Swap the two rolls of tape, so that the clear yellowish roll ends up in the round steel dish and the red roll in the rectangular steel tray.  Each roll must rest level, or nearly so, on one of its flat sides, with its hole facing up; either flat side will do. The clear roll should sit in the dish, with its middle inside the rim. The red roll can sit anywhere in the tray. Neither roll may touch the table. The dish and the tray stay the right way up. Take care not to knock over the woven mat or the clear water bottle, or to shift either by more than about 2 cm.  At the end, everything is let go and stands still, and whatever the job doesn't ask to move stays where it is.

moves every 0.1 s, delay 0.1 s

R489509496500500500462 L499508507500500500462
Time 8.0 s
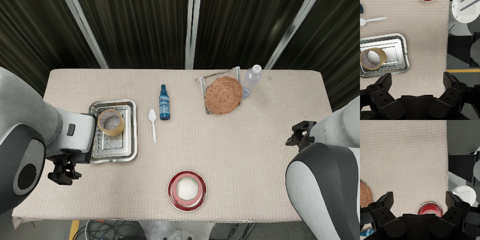C567 R567634279499600500493500400085e561550160 L440637283499600499497499400085e436549167

R477518493500499500462 L498517515500500500462
R470524491501499500465 L497523520500499500465
R472522492501499500474 L497522520500499500474
R475520492500499500483 L497517518500500500483
R474520492500500500492 L497518518500500500492
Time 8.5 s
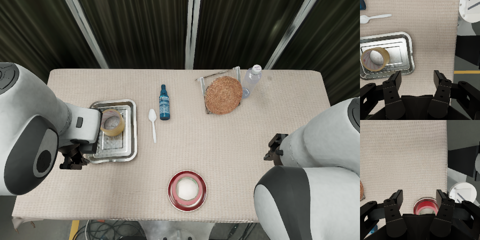C567 R555643275499600500495500400051e562551159 L439646290500600499498499400050e436545177

R473521492501500500500 L496520519
R473522493501499500500 L496520519
R473522493 L497519518
R473522493500499500500 L497519519
R473521493 L497519519501499500500
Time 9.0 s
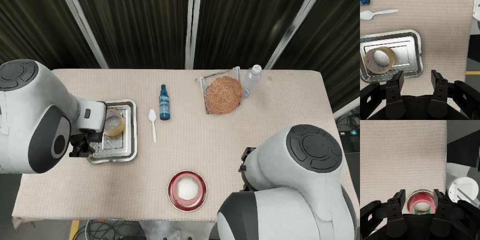C567 R541654270499600500496500400047e563550160 L438656299500600499498499400046e436542192

R473521492 L497519519
R473521492500499500500 L497519518
R472522493 L497520518
R472522493 L497520519
R473522493500499500500 L497520518
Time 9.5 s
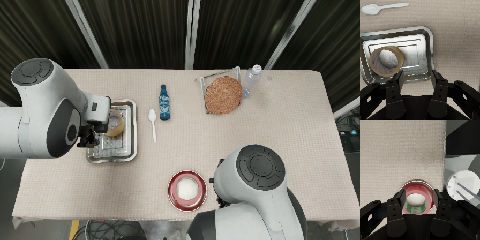C567 R527665266499600500498500400047e563547167 L436666308500600500499500400046e437542207

R473522492 L498520519
R473522493501499500500 L497520518500499499500
R476521493 L498517515
R481518495 L498513511
R485515496 L500510508
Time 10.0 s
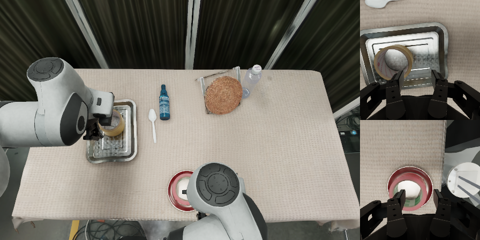C567 R514676261500600501500501400047e559544178 L435676316500600500500500400046e437544221

R487512497 L500509506
R489509497 L500508506
R491507498 L500506505
R494504499 L500503503
R495505500 L499504503
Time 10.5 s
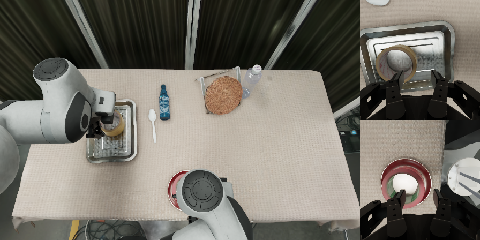C567 R509681260500600501500501400047e556543185 L434680319500600500500500400046e437545226

R496506500 L499505504
R495507499 L499507504
R495507499 L500508504
R495506500 L500507504
R497504500 L500504503
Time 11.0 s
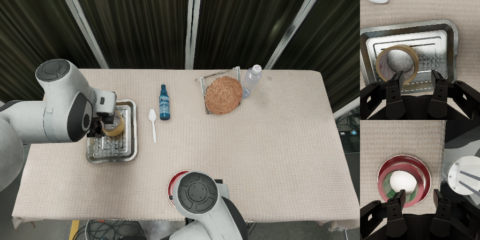C567 R507684259499600501500500400047e555542188 L434682320500600500500500400046e437546229

R499502501 L500501502
hold
hold
hold
hold
R500511500499499499500 L501511500
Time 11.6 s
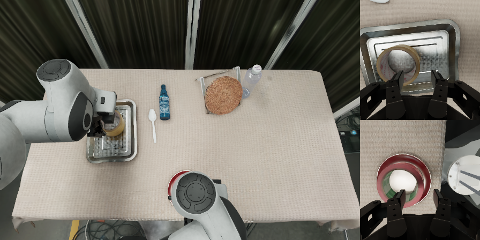C567 R507685259499600501500501400047e554542191 L434683321500600500500500400046e437547230

R500520499 L502520500
R499523500 L502524500
R499513501 L502514501
R500508500 L501508501
R500508500 L501508501
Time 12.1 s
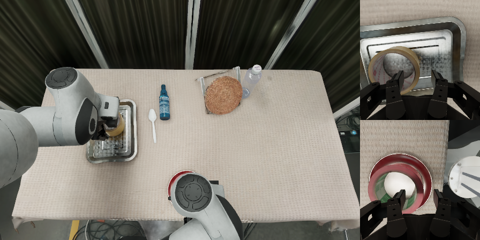C567 R506692259500600500501500400047e550542201 L434691320500600499500499400046e437549236

R500511500 L501511500
R501510501 L501510501
R500507500 L501507501
R500506500 L501507501
R499507500 L501508501
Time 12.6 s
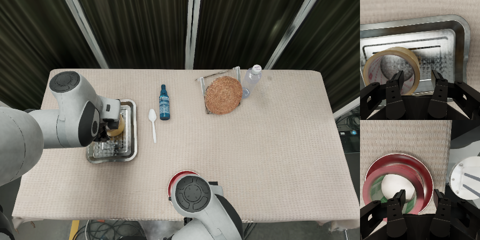C567 R507697259500600500501500400047e549543207 L434695320500600499500499400046e437551238

R500507500 L501507501
R500504500 L501504501
hold
hold
hold
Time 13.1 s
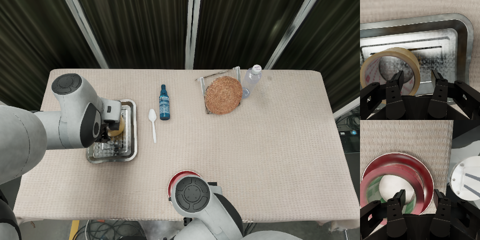C567 R507699259500600500501500400047e548544210 L435697321500600500500500400046e437552240

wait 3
R500500500500500500460 L500500500500500501460
R500499500500500500460 L500499500500500501460
R500499500500500500460 L500499500500500501460
R500499500500500500465 L500499500500500500467
R500500500500500500474 L499499500500500500476
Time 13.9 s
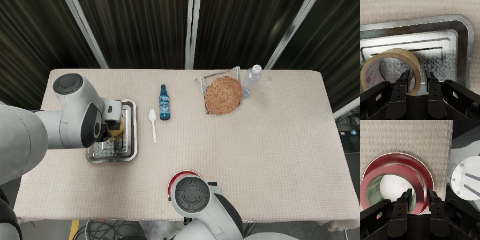C567 R506698259500600500501500400022e548544210 L435697321500600500500500400020e437552240

R500500500500500500483 L500499500500500500485
R500500500500500500485 L500499500500500500490
R500500500500500500485 L500499500500500500490
R501488500500500500485 L501487499500500500490
R501476501 L502476498
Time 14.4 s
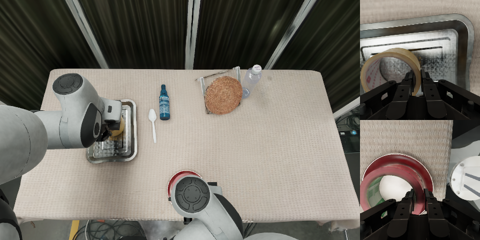C567 R507698259500600500500500400015e549543208 L435696321500600500500500400011e437551238

R512462509 L514464487
R524460517 L524462477
R533474522 L530476472
R530488521 L527489475
R526495519 L523498478
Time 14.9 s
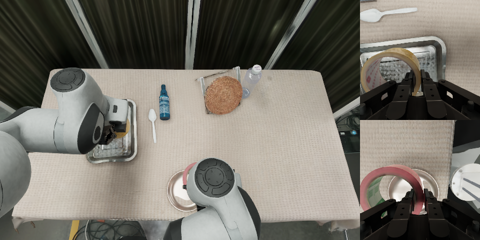C567 R517683266500600500500500400015e555542188 L445681312500600500500500400011e439544222

R527492521 L525497479
R528490521 L526496477
R528490520 L525499476
R528490520 L525500477
R527490521 L527499478
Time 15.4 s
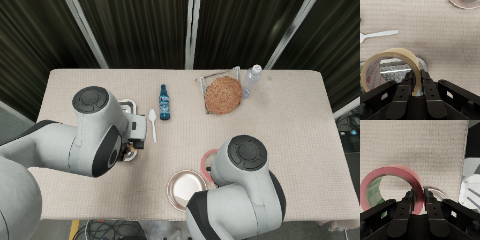C567 R531679276500600500500500400015e556542190 L458680300500600499500499400011e440542213

R528491521 L527499477
R528492521 L526500477
R528492521 L525500478
R527491521 L526500478
R527492520 L527500477
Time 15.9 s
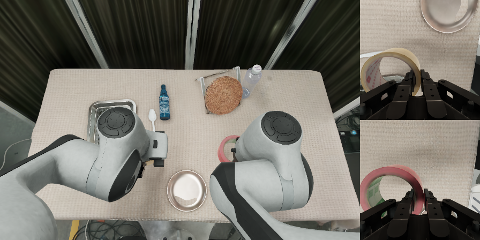C567 R546674287500600500500500400015e558542193 L472680288500600499500499400011e441542205

R527493520 L526500477
R527493520 L526500478
R515495512 L526499478
R504498504 L526500477
R498500499 L525500477
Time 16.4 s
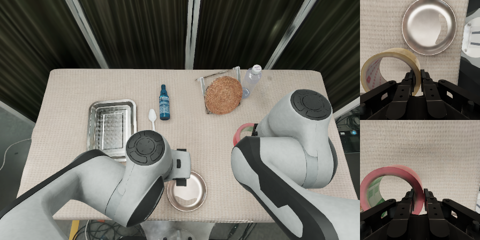C567 R557671295500600500501500400015e559541198 L487680276500600500500500400011e442542199

L526501477
R502499501 L525501479
L522501481
L515500487
L512502490
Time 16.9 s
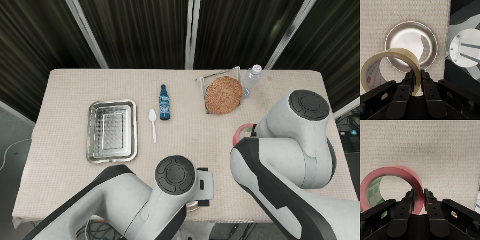C567 R557671295500600500501500400015e559541198 L499680265500600500500500400011e444542196

L511503492
L511505492
L509504494
L507503496
L506502496
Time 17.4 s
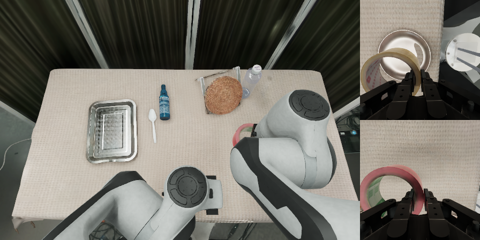C567 R557671295500600500501500400015e559541198 L504682261500600500500500400011e445542197

L507503496
L507503496
L507503496
L504502497
L502501499
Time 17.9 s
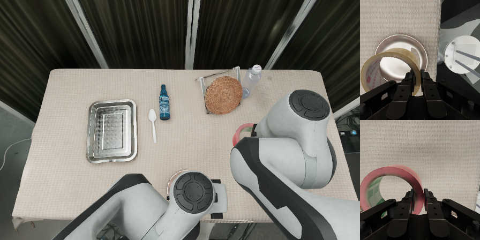C567 R557671295500600500501500400015e559541198 L506683259500600500500500400011e446542198

hold
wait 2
L500512502
L500521503
L500525503
L500512503
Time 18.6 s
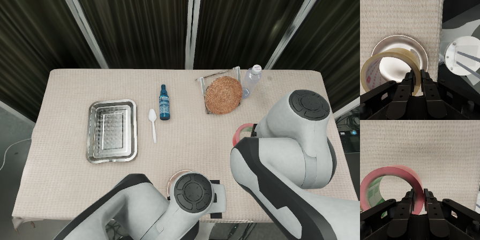C567 R557671295500600500501500400015e559541198 L506689259500600499500499400011e449542203

L501507501
L501508500
L500511500
L500509501
L500506501
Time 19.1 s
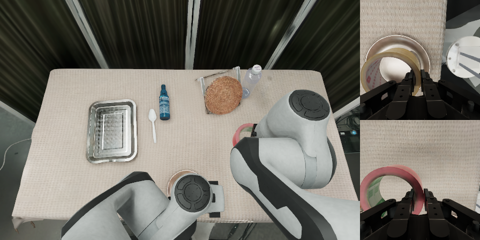C567 R557671295500600500501500400015e559541198 L506694259500600499500499400011e452543211

L500504501
L500506501
L500506501
L501507500
L500503501
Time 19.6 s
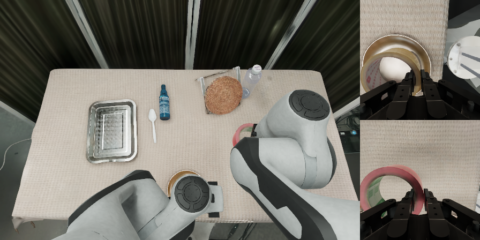C567 R557671295500600500501500400015e559541198 L507697259500600500500500400011e453544215

hold
hold
hold
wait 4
L499501500500500500536
L499501500500500500536
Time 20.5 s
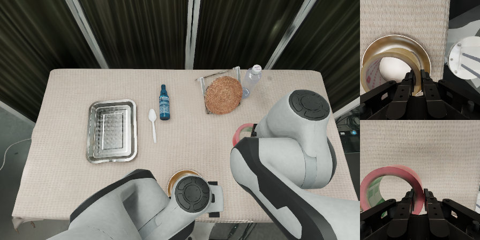C567 R557671295500600500501500400015e559541198 L507697260500600500500500400012e453544215

L500501500501500500534
L501499500501500500526
L500486500500500500518
L500475499500500500509
R490501502 L494465499
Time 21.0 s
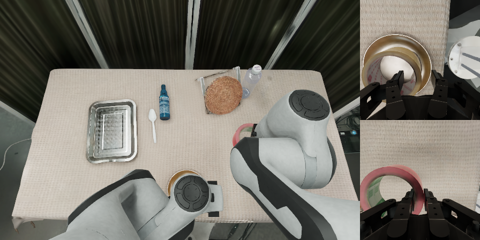C567 R557671295500600500501500400015e559541198 L506694260500600500500500400047e452544212

R481502503 L486467498
R475503505 L481469500
R486503504 L489481501
R482503505 L484490499
R472504506 L473496500
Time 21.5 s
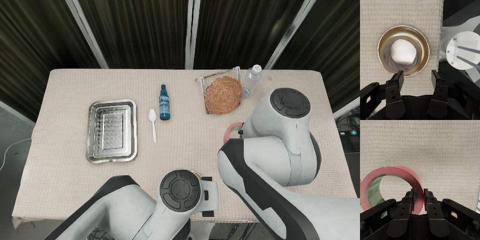C567 R549672296501600500501500400015e558542200 L500680260500600501500501400047e442542191

R461505507 L463491503
R463505507 L465489502
R468504507 L467491501
R466504507 L466493502
R465505507 L465492503
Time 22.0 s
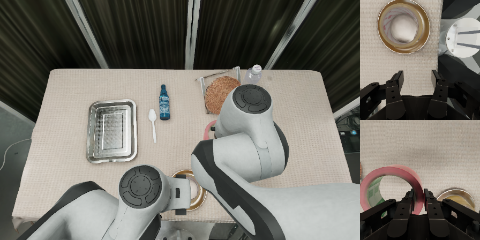C567 R531673299500600500501500400015e556542207 L483677261500600500501500400047e436544180

R466505508 L465492502
R467505508 L465492502
R466504507 L465492502
R465504507 L465492503
R466504507 L464493502e614562443
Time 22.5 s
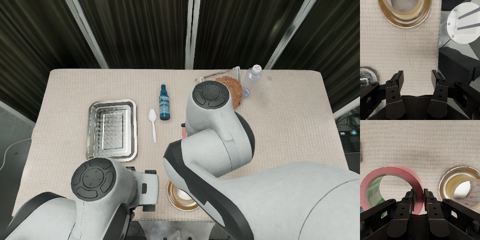C567 R513675302500600500501500400015e553544215 L466673263500600499501499400047e442552164

R466505507 L460492501e601563463
R466505506 L459493502e580551488
R465504506 L464493503
R466504507 L471493503
R466504507 L468492502
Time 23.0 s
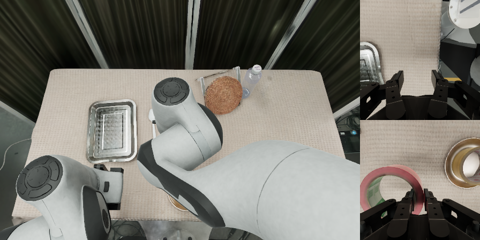C567 R494677305500600500501500400015e549547225 L446669264500600501500501400047e481573154

R466505507 L465492501
R465504506 L465492501
R465504507 L466492502
R465504507 L466492504
R465504507 L465492503
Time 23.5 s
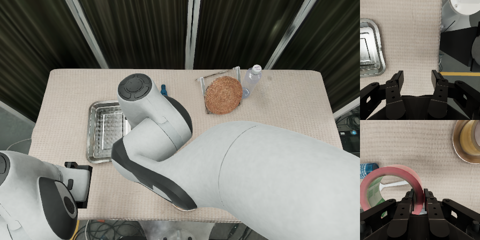C567 R476679308500600500501500400015e544553234 L429665265500600501500501400047e487570164

R466504507500500501490 L465492503
R466504507 L466492503
R466505506 L466493503
R465505506 L465492503
R465504507 L465492503
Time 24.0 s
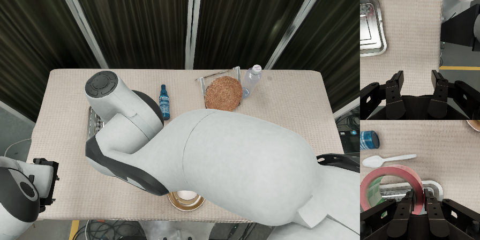C567 R458680311499600500501500400015e536560242 L411662266500600501500501400047e486561179

R467504508 L475494502
R471505507 L486497501
R475505505 L493498500
R481504504 L493498500
R487502503 L493498501e501499509
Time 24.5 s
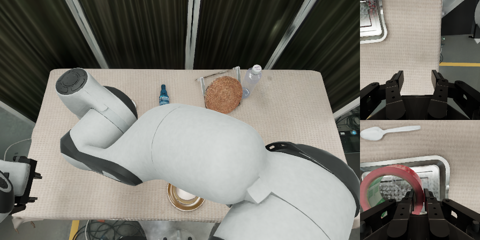C567 R443682313499600500501500400015e528568247 L401659267500600501500501400047e482556188

R490503503 L496499501e502500507
R490505502
R490506502
R492505501
R493503502
